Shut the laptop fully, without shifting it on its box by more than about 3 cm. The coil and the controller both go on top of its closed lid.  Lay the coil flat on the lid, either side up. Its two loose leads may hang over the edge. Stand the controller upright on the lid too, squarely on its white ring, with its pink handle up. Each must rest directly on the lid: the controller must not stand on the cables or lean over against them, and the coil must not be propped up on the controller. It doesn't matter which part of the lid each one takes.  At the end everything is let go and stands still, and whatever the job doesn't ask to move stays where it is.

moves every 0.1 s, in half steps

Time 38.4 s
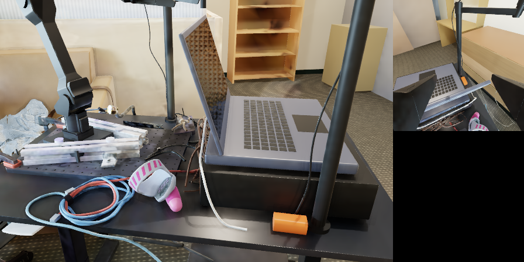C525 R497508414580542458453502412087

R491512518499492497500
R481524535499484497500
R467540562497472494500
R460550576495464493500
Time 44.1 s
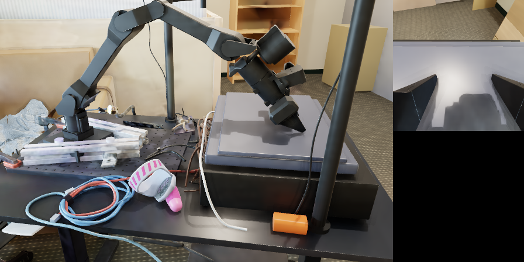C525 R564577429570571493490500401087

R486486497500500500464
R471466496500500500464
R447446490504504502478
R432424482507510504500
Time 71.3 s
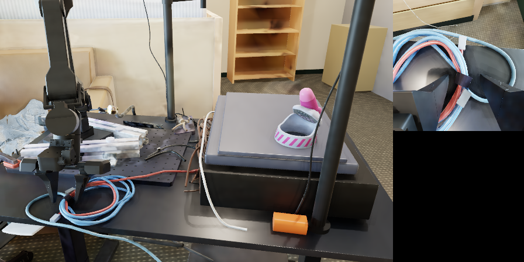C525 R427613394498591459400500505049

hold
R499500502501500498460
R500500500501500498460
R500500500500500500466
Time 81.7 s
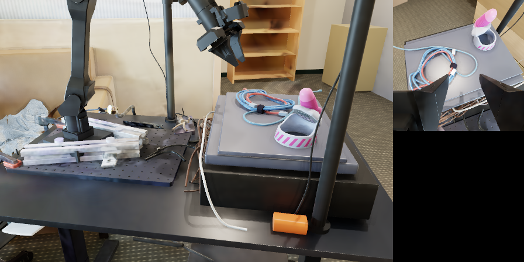C525 R528545449556579475458501409048

hold
hold
hold
hold
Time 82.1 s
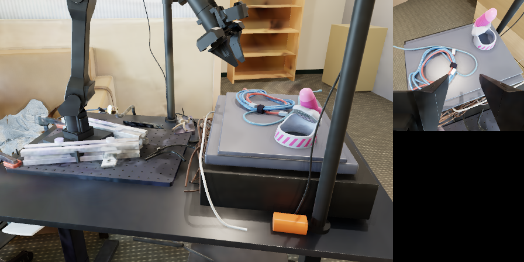C525 R528545449556579475458501409048

hold
hold
hold
hold
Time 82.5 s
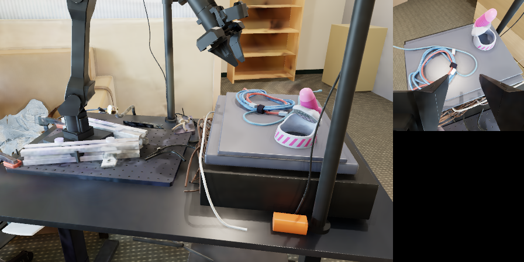C525 R528545449556579475458501409048

hold
hold
hold
hold
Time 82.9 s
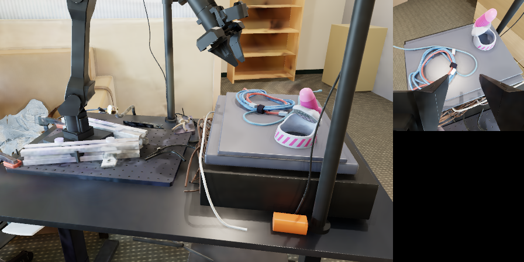C525 R528545449556579475458501409048

done
